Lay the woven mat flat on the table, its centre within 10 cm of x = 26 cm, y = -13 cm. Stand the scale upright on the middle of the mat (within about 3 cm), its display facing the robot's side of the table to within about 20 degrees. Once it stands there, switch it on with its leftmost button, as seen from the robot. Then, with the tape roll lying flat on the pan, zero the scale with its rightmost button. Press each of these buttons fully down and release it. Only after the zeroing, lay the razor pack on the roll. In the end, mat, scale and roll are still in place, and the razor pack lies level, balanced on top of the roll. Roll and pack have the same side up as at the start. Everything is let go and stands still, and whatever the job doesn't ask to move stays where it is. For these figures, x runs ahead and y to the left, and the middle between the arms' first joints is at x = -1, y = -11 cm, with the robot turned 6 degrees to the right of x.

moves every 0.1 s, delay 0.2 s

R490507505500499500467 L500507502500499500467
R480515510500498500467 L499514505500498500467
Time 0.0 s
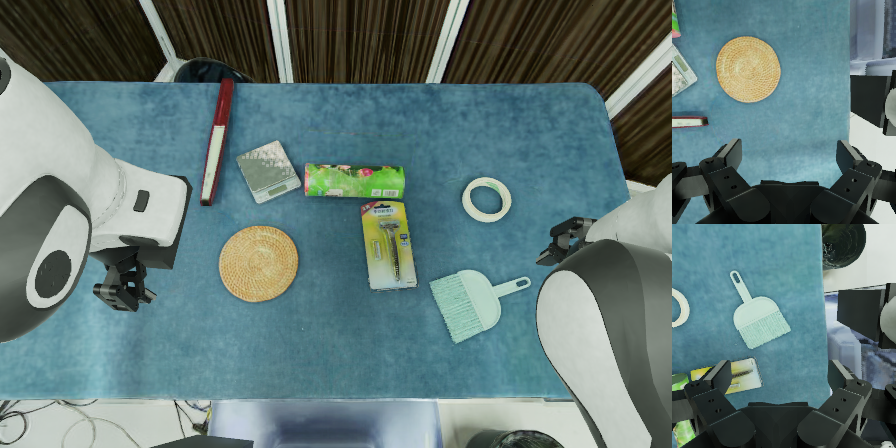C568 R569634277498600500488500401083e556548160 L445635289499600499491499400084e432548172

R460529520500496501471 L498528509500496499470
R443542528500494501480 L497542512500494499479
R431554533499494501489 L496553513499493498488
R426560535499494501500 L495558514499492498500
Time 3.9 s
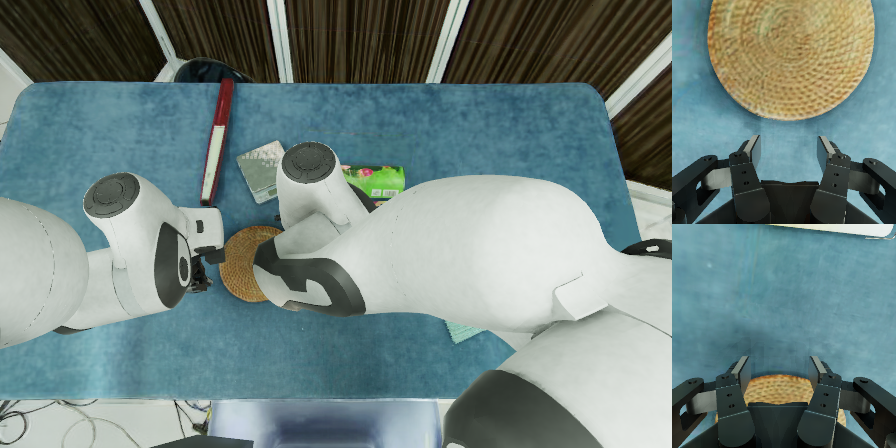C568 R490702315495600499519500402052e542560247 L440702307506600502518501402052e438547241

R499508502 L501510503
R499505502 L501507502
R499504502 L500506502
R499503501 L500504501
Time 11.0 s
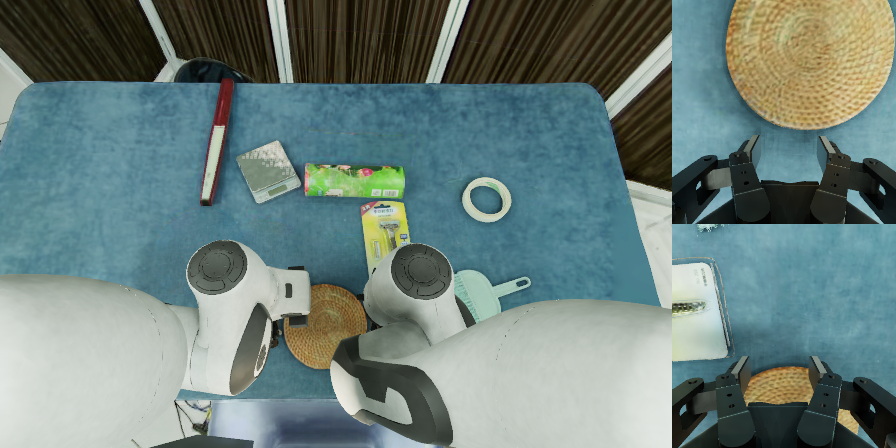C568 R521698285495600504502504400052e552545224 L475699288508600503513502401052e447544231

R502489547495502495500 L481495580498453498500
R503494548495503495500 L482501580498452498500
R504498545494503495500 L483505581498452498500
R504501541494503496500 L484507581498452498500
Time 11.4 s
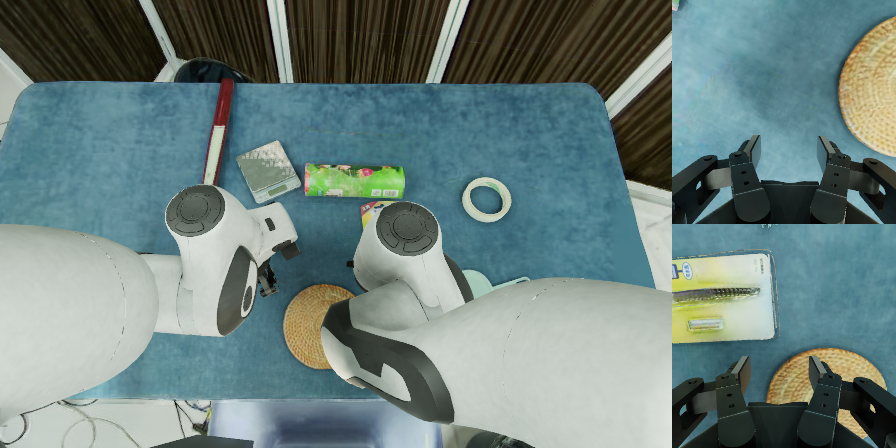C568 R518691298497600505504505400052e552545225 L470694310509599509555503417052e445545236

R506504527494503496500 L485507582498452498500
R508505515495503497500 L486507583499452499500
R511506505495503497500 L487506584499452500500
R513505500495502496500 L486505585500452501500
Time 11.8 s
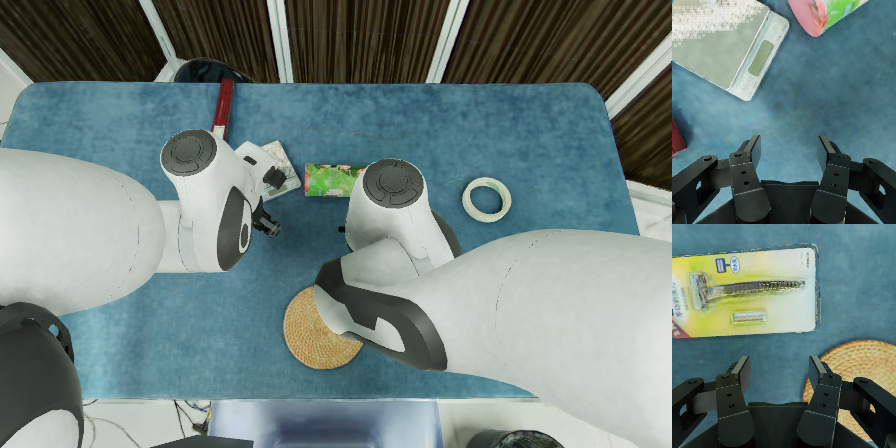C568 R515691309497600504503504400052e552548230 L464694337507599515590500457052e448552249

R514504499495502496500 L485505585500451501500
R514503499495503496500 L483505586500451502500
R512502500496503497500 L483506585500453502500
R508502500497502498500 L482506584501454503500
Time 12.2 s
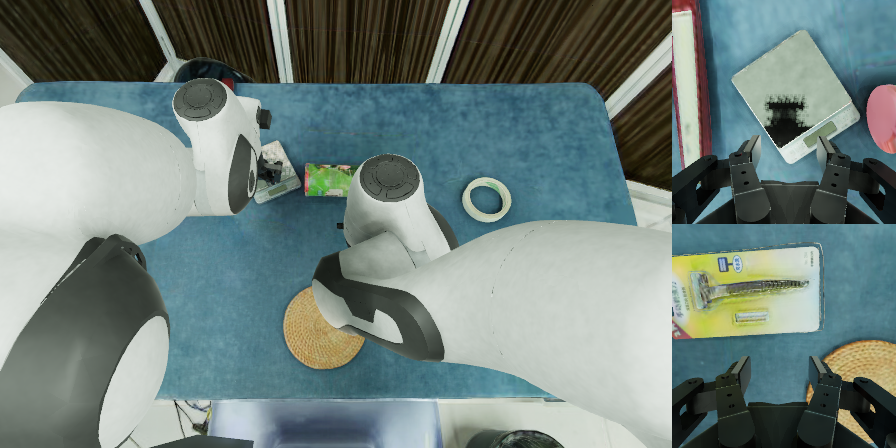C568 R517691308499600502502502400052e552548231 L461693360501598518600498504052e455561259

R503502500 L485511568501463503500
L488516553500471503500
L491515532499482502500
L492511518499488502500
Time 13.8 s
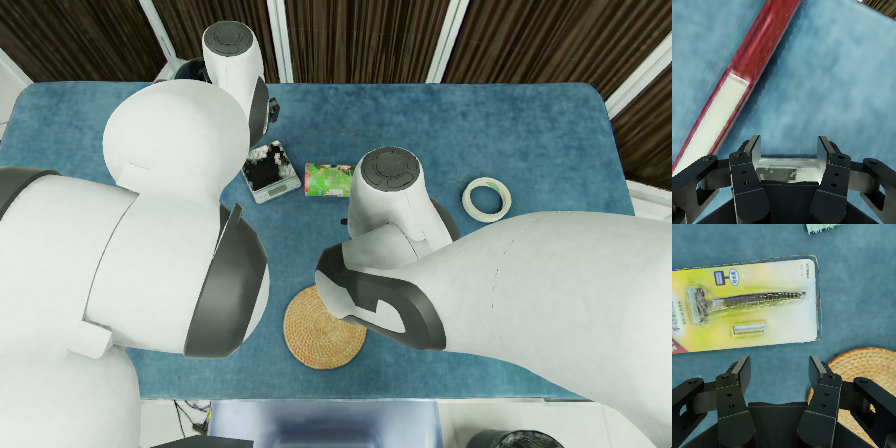C568 R519692309501600500501499400052e552549232 L457697381491598517589500545052e463576270

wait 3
L500508501
L500517501
L502521497
L505522495
L510516492501504499500
L515509489501507499500
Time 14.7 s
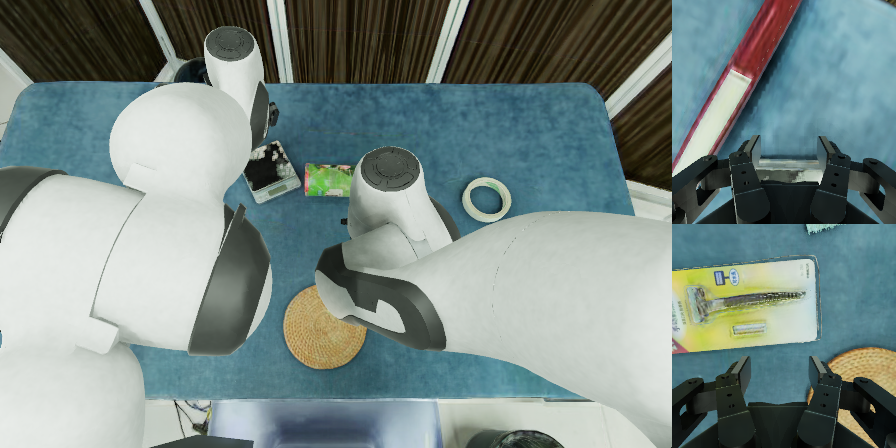C568 R519692309501600500501500400052e552549232 L457702380490598516590502544052e464578271

L518503486501512499500
L519500483501517499500
L518499480501520499500
L517497476500521499500
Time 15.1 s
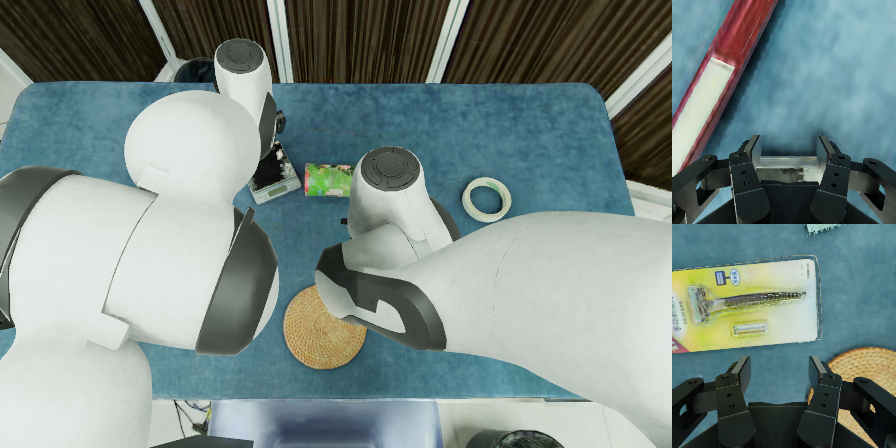C568 R519692309501600500501500400052e552549232 L461704379491598518593502538052e464578271

L516495473500521498500
L515495471499522498500
L514495469499522498500
L513495469499522498500
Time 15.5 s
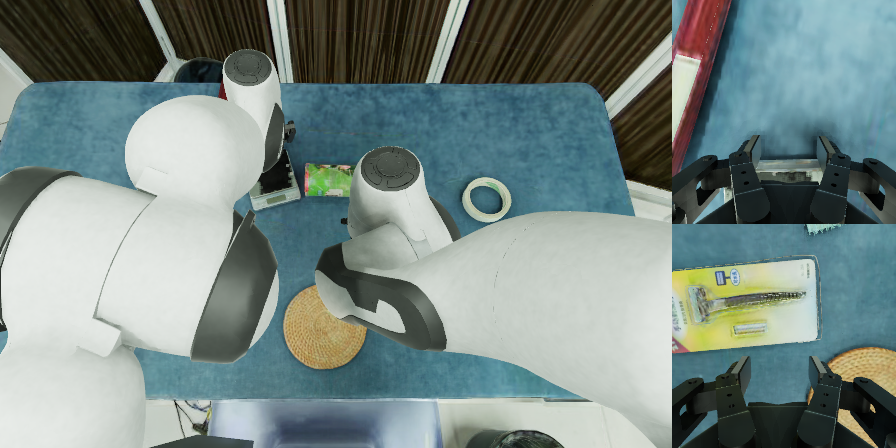C568 R519692309501600500501500400052e552549232 L466705375494598519598502520052e464576270

L511495466500521498500
L510494463500520498500
L505494459500515499500
L501494456500510499500
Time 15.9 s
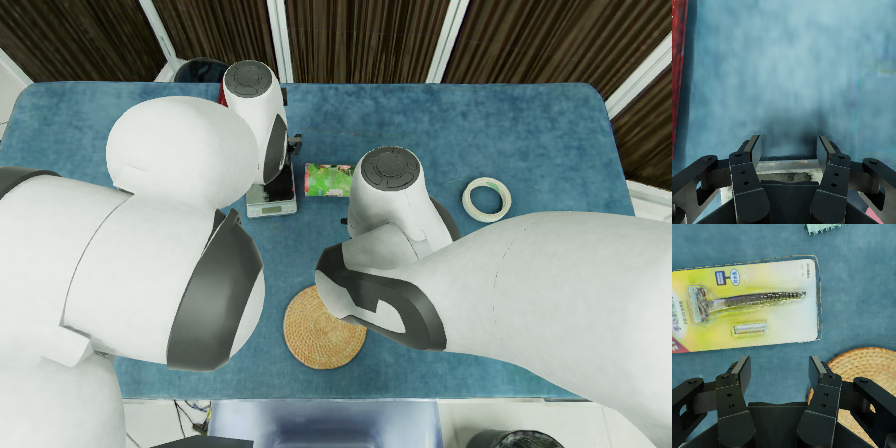C568 R519692309501600500501500400052e552549232 L469705370498598520600502502052e462573268

L499494454500506499500
L498494452500505499500
L497494451499504499500
L498494451499504499500
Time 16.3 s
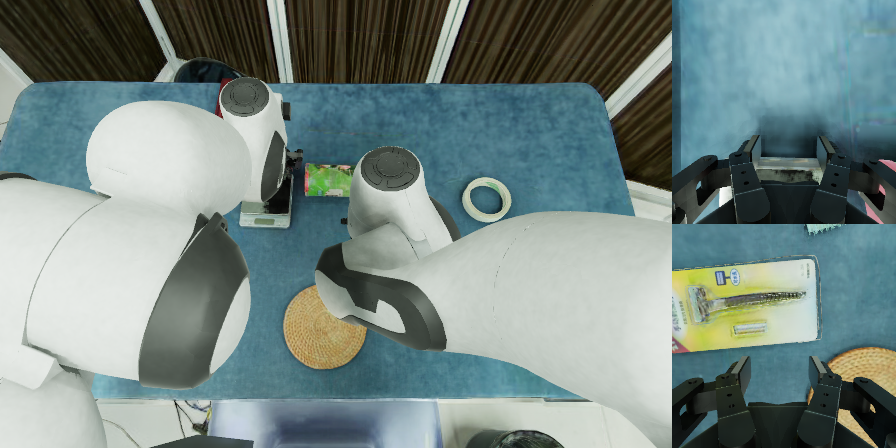C568 R518692309501600500501500400052e552549232 L470705362499598520600501497052e460568265

L498494451500503499500
L499494452500503499500
L499494452500503499500
L499493453500503499500
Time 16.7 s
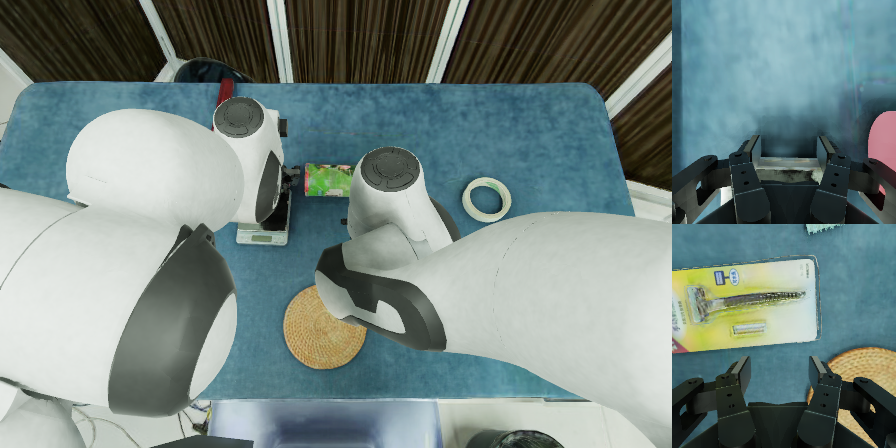C568 R519692308501600500501500400052e552549232 L469705351500598520600501496052e459564261

L500494463
L501493472
L501493481
L502494486
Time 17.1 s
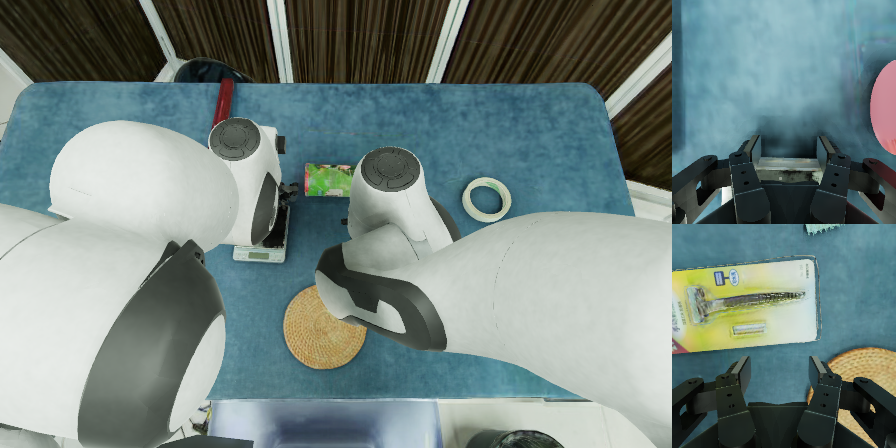C568 R519692309501600500501500400052e552549232 L468705344500598519600501495052e459561258

L502494488
L502494489
L502494490
L501495493
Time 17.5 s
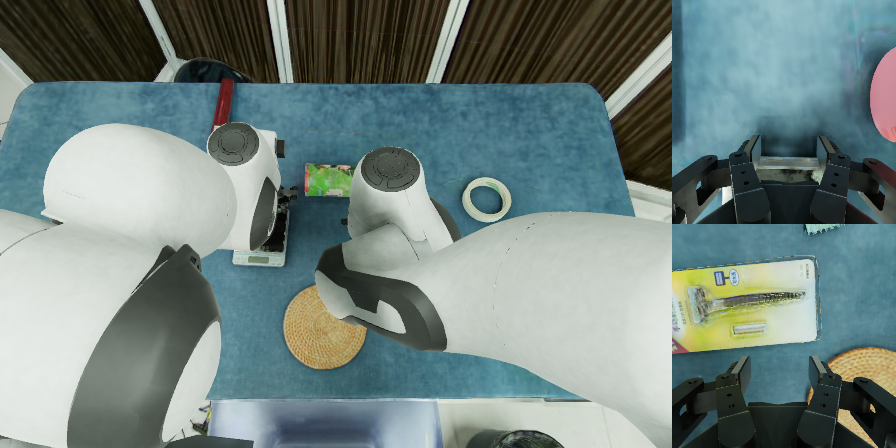C568 R519692309501600500501500400052e552549232 L468705342500598519600501495052e458560257

L500496496
L500498499
hold
L499501502
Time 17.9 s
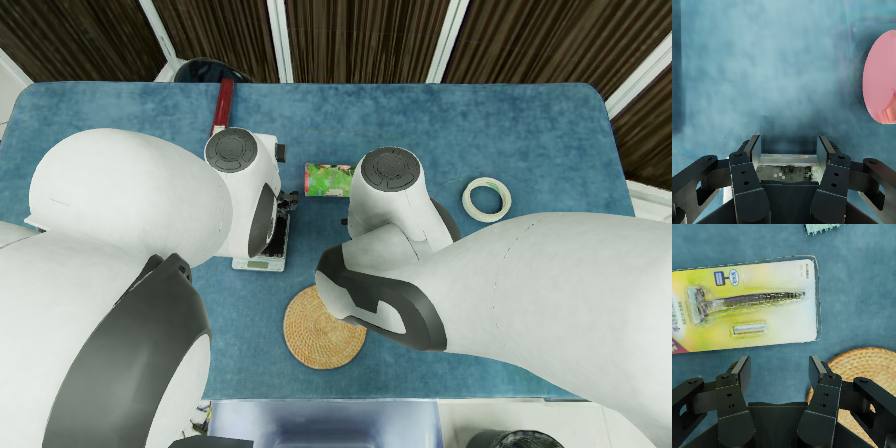C568 R519692308501600500501500400052e552549232 L469703340501598520600500493052e458559255

L499502503
L499502503
L500502503
L500502503
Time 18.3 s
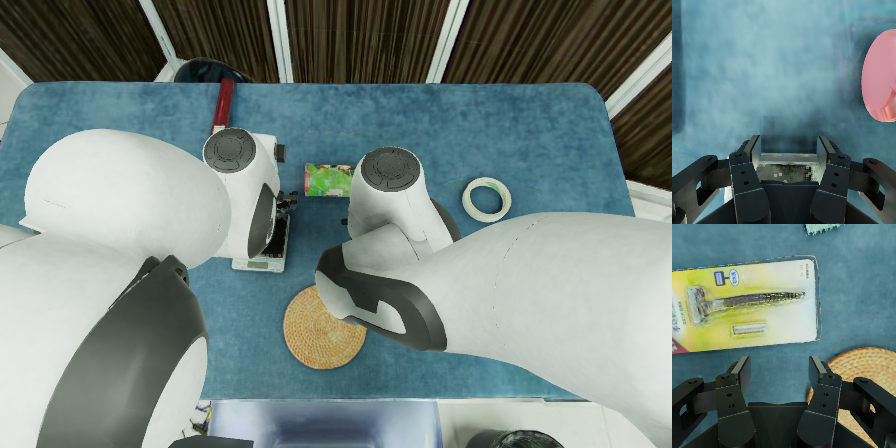C568 R519692308501600500501500400052e552549232 L469703340501598520600500493052e457558255

L500502503
L501502503
L501502503
R488501505501500500524 L501495505500500500460
R476502510501501500524 L501489508500500500460
R461504517501502500521 L497479504498501499460
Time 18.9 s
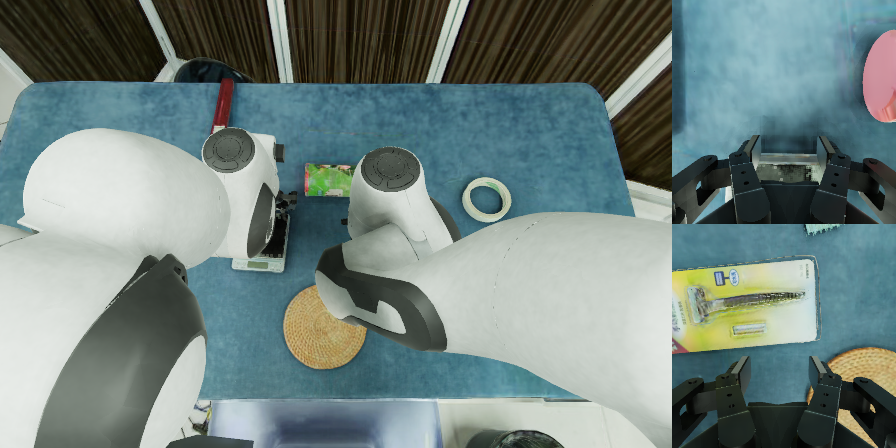C568 R518692308501600500501500400055e551549232 L468703340501598520600500493049e457558255

R450506523500504500512 L492470498496502497461
R443510527499505500500 L473467479487507490470
R442514529498505499500 L456467463479511484479
R443517530497505498500 L443473451473513479487
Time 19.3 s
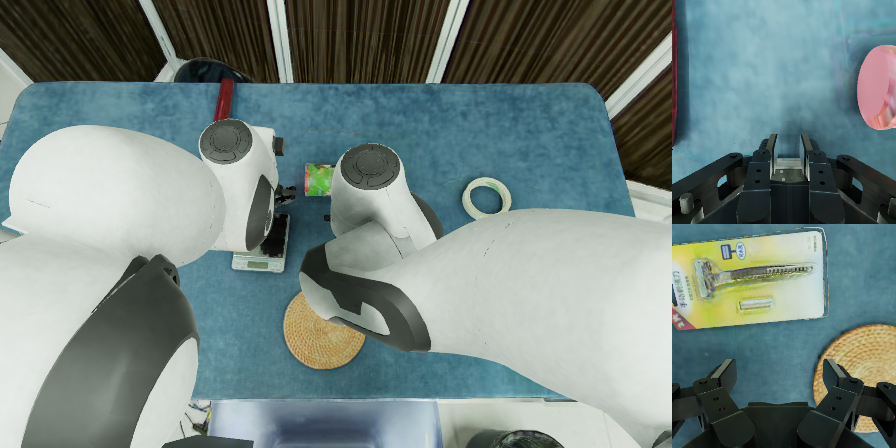C568 R507690312499600502500502400076e549550234 L467699341504598517600497491013e453556253

R444518530497505498500 L436478446471513477500
R453522527497505498500 L451489454476510481500
R462525525498505497500 L469499466482508485500
R477522519498504497500 L491503481489505492500
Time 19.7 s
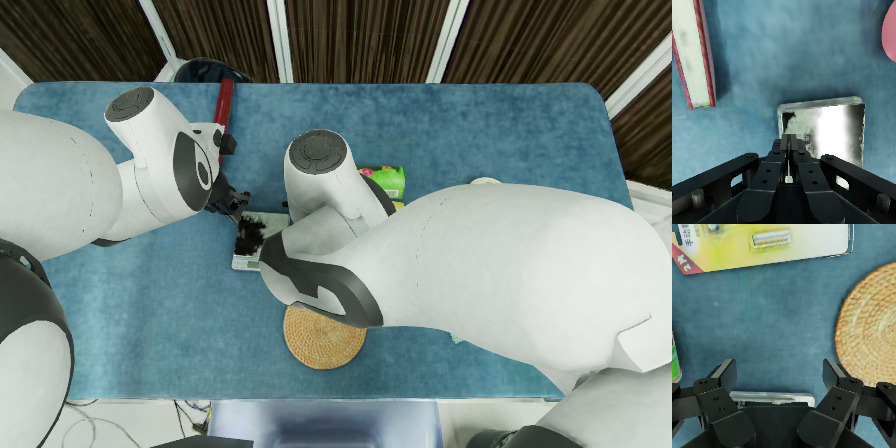C568 R491692318497600502497502400076e544556241 L448693327525596488595473484002e440551250

R489518514498503496500 L504504491493503496499
R497513510498502496500 L508503497496502498499
R500509509498502496500 L507502499497501499499
R500506507499502496500 L504501499
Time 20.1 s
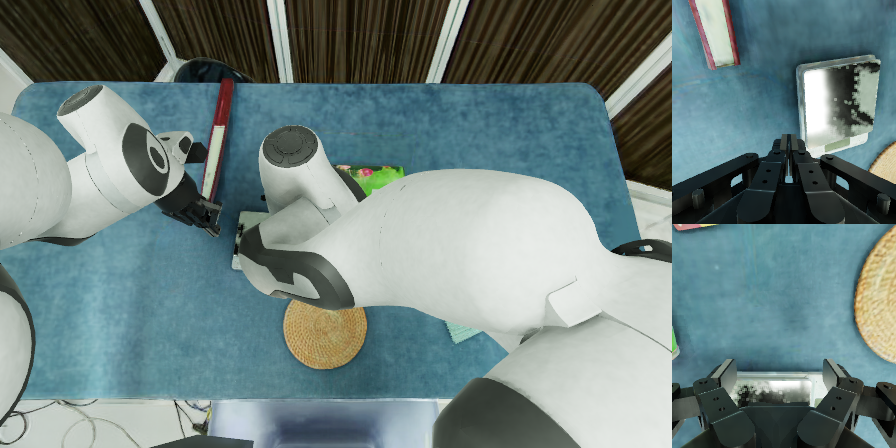C568 R485696320497600501495501400076e541560246 L445694323531593481592466483002e436551250

R500506506499502496500 L502500498
R499506505499501497500
R498505503
R499504502
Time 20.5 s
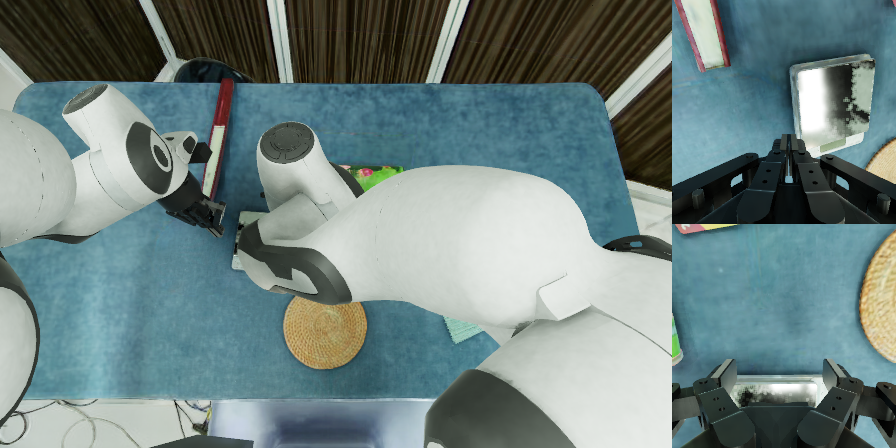C568 R485697322500600500494500400076e539561247 L446694322532592479592465483002e436552251

R500502501
hold
hold
R501498499
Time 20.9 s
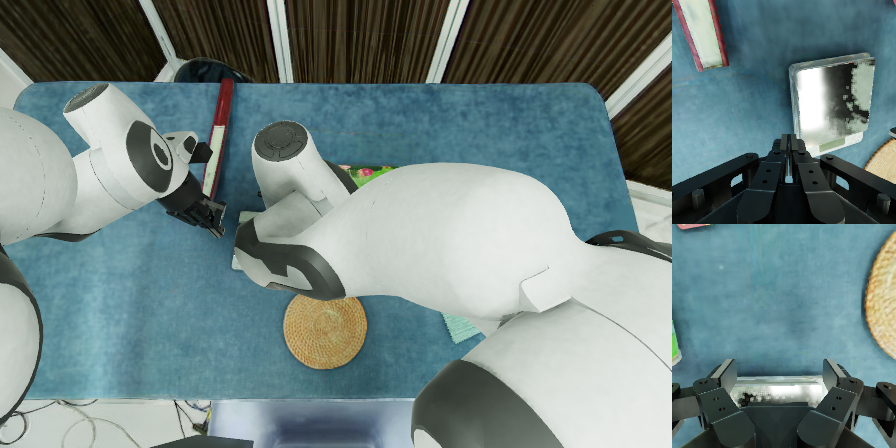C568 R485698322500600500494500400076e539562248 L446694322532592478592465483002e436552251

R501498499
R501498499
R501498499
R501498499
R501498499
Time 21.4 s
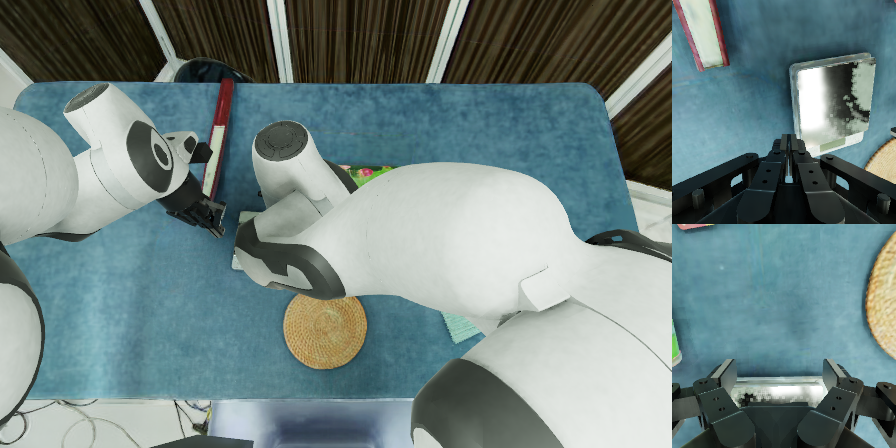C568 R485698322500600500494500400076e539563248 L446694322531592478592465483002e436552252

R501498499
R501505499 L500507499
R501512499 L500514499
R501517499 L500519499
R500523499 L500523500
R499523500 L500521503
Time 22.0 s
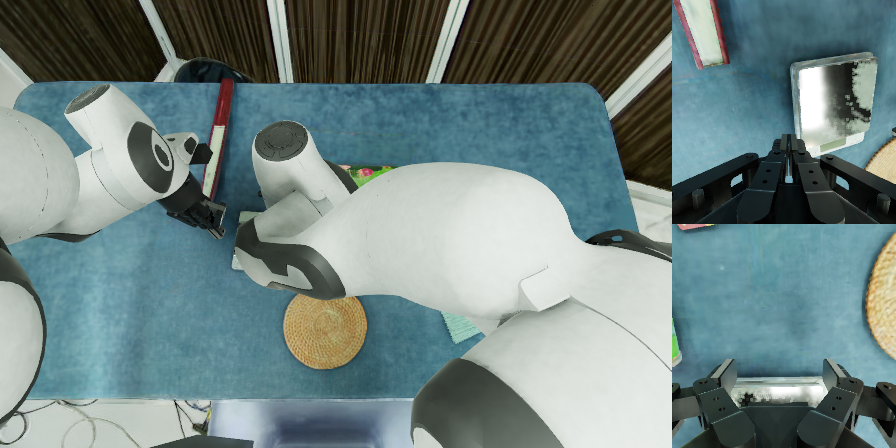C568 R486700322501600499494499400076e538563249 L446696321531592477592465484002e436553253

R497521501 L501518504
R496517503 L501514505
R495514504 L501511506503501499499
R495510505 L501507506503501499499
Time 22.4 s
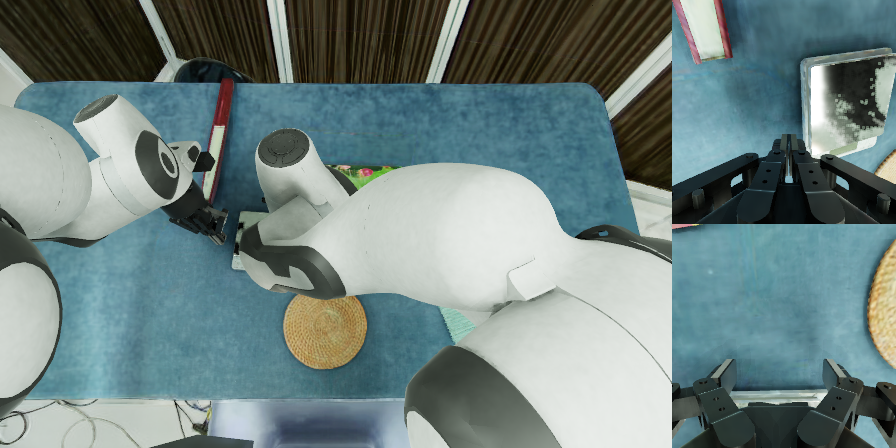C568 R487704321502600498494498400076e538565250 L446700321531592476593465486002e436555255

R494508505 L502505505503501499499
R494507505 L502504505503501499499
R494507505 L502504504503501499499
R495507506 L502504504503501499499
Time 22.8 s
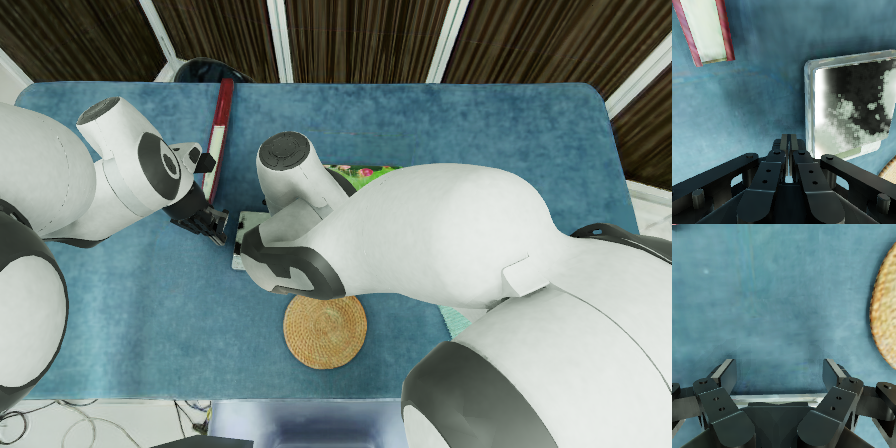C568 R487704321502600498494498400076e538565251 L445701321531592476593465486002e437555256

R496507504 L501504503503501499499
R497506503 L500503501
R498503502
R499501502
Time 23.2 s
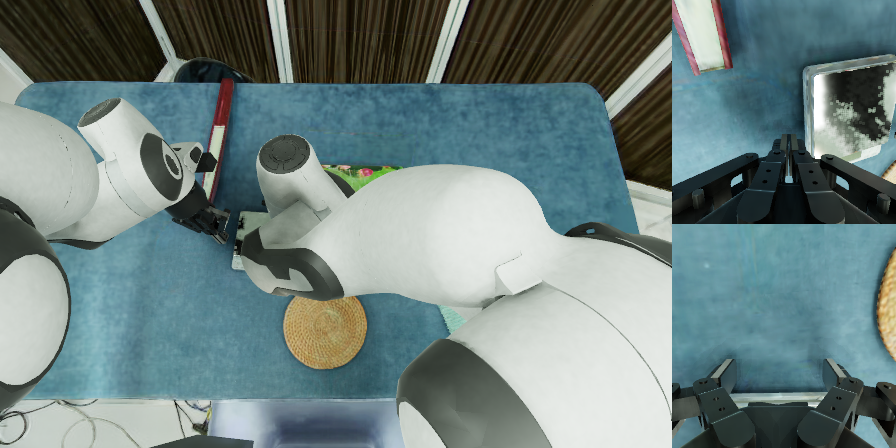C568 R486706322500600500494500400076e537566251 L446702322531593478592465484002e437556257

L499499499
L499499498
L499499498
L500499498
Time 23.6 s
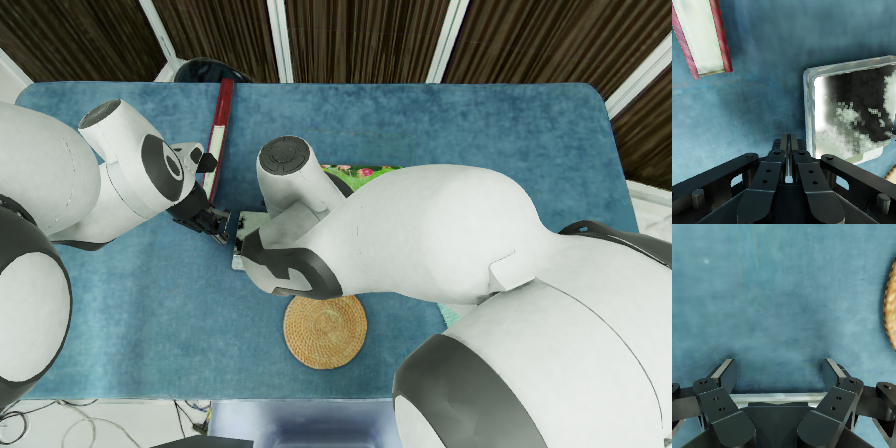C568 R485706322500600500494500400076e537567252 L446703323531593479592465484002e436556257

L500499498
L500499498
L500498499
L500498499
L500498499
L500498499
R497498499 L504497499
R493497499500501500500 L508495499
R488497500 L512496499
R485497500 L515497499
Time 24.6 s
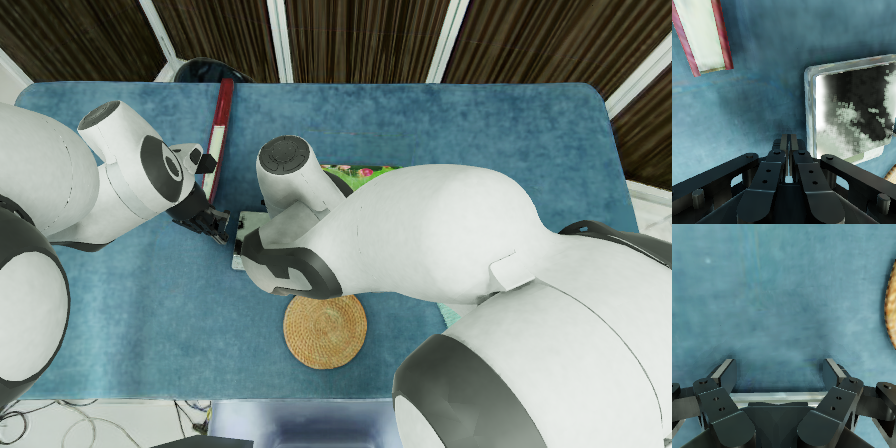C568 R485706322500600500494500400076e537567252 L446703322532592479592465484002e436556257

R484497501 L516498498
R485498502 L516499498
R489499502 L512499498
R490500502 L511499498
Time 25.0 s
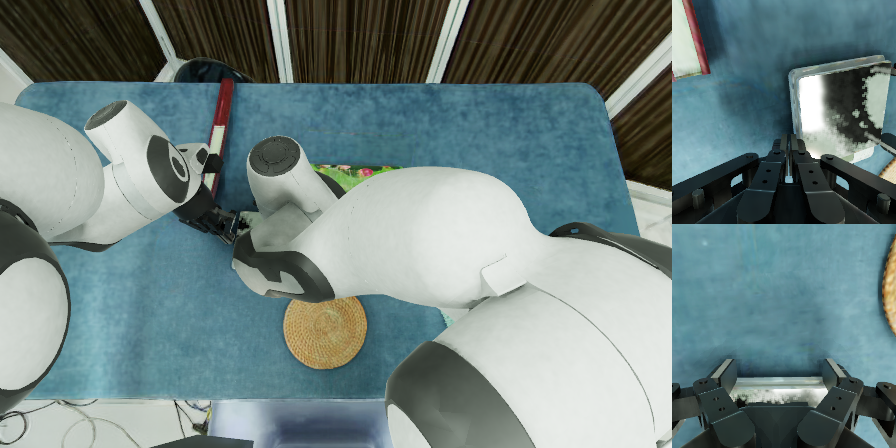C568 R481705322500600501493501400076e536567251 L449702322532592479592464482002e437556257

R487498502 L515498498
R484495502 L518496497
R482490502 L519491497
R479485502 L520486497
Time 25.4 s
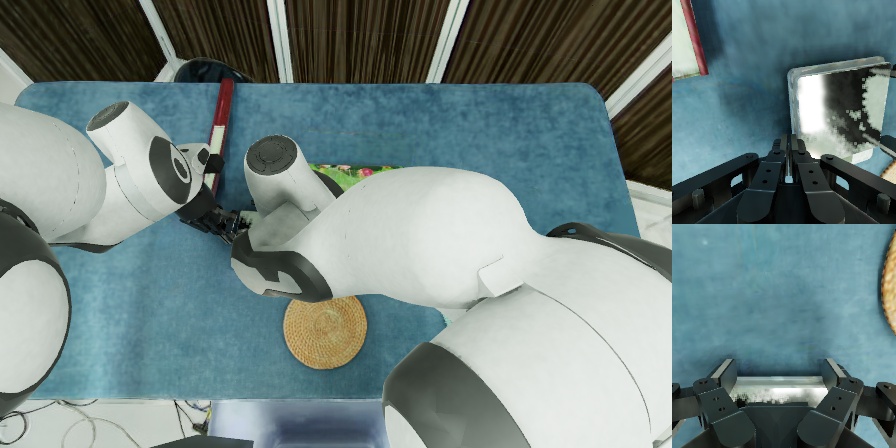C568 R482705322501600500493500400076e535567251 L450702322531593480592465483002e437555256

R478479502 L518480496
R477473502 L517475496
R481469494 L522472488
R486467486 L526471480496501499499
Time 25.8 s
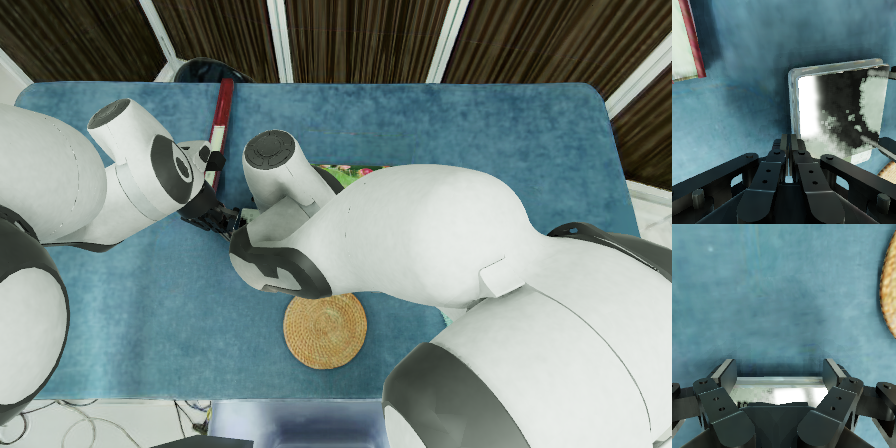C568 R482703323502600500492500400076e535566250 L451700323531593482593466484002e438554254

R496470471500497503500 L536475465496501499499
R504473458500496503500 L544479451495500499499
R513478448500494504500 L553485440495500499499
R517481443501493505500 L557488436496499499499
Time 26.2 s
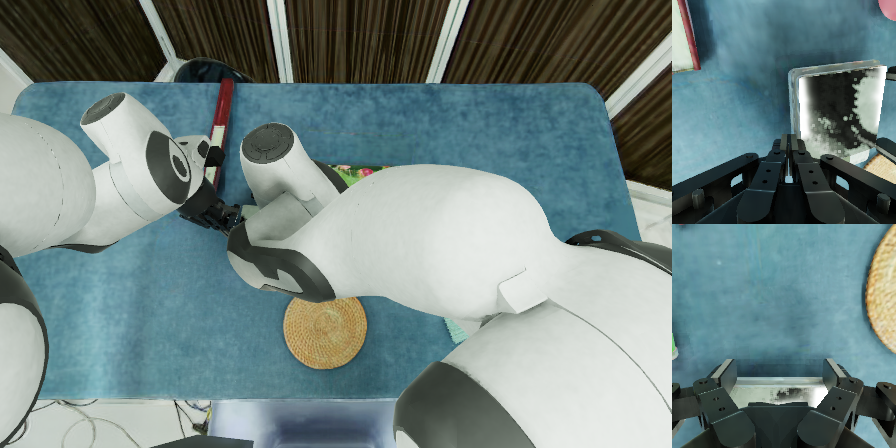C568 R485699320505600499493500400076e537562246 L454694320531593482593466485002e438550248

R519483442502493506500 L559491435497498499499
R518484442503494507500 L559492435498498499499
R517485442503494507500 L558492436
R516485443503495507500 L557492438499498499499
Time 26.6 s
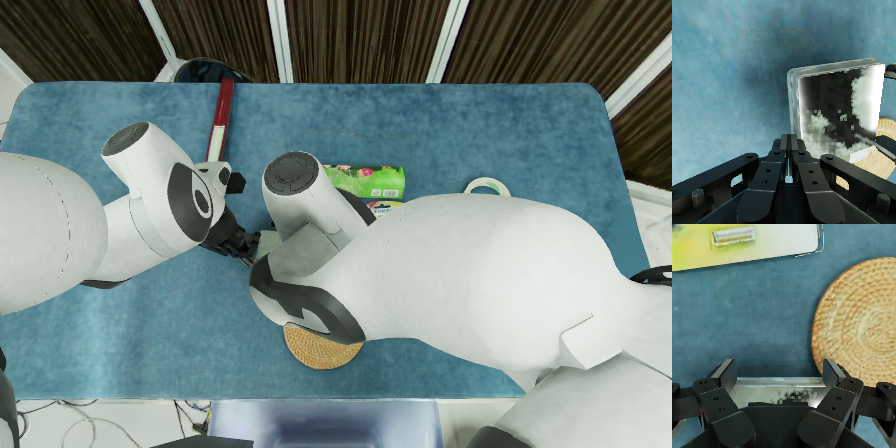C568 R497698305507600497497498400076e542554238 L466693303532593481593466487002e441546239

R514487446503495507500 L555495442
R512490450504495507500 L553498445499498499499
R507499460504495507500 L546506456
R502506469504496507500 L539512466
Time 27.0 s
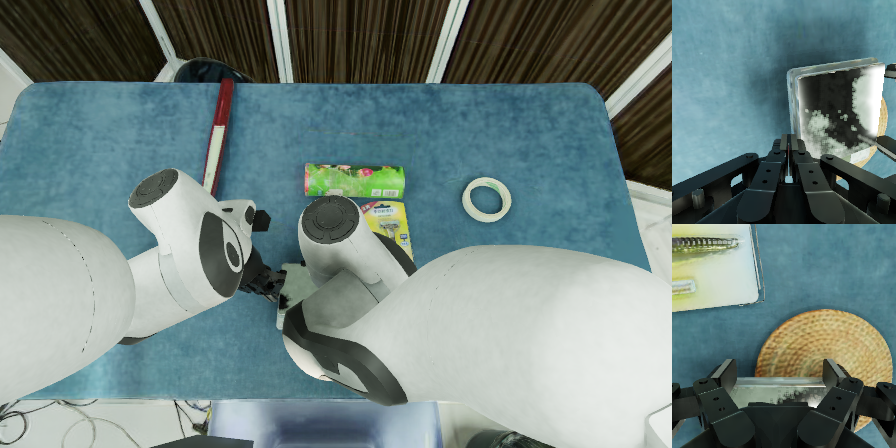C568 R510699287506600496499496400076e546548229 L478694285532593482594466490002e444543230

R496511482504497506500 L528515480
R492513492504497506500 L520517491
R494510500504497505500 L513513499499502497499
R498507503503497504500 L507509502499502498499
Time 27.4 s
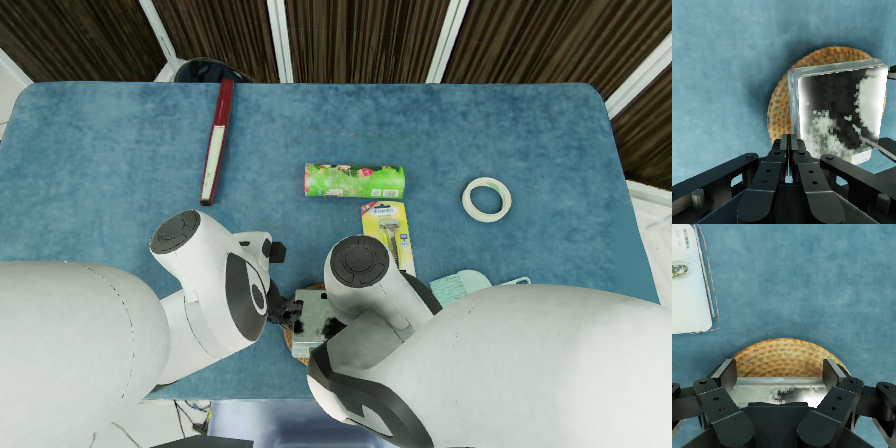C568 R513702280504600497501497400076e547547227 L481698278531593482594467492002e446543228

R498504504502498503500 L508505504499502498499
R500503502 L508502506
R500503501 L509502506
R500503501 L509502506
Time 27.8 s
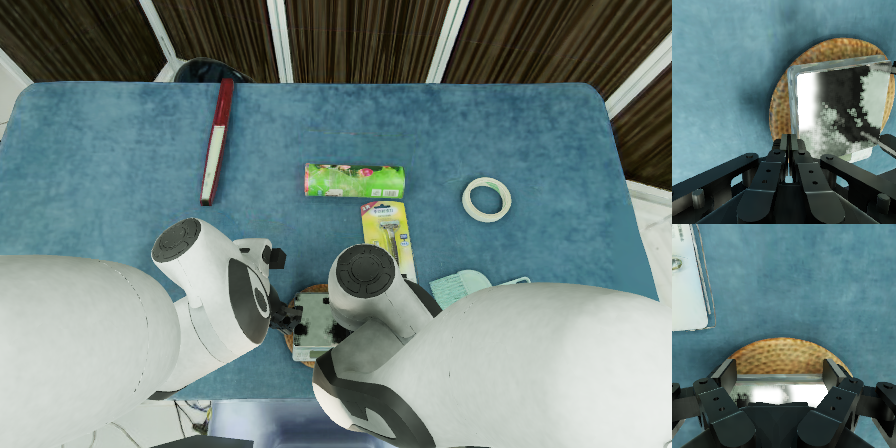C568 R513703281502600499501499400076e547547228 L481700277532593482594467492002e447543230

R500503501 L509502506
R500503501 L509502506
R500503501 L509502506
R500503500 L508502505
R499503499 L507501504
R498502498 L506500503
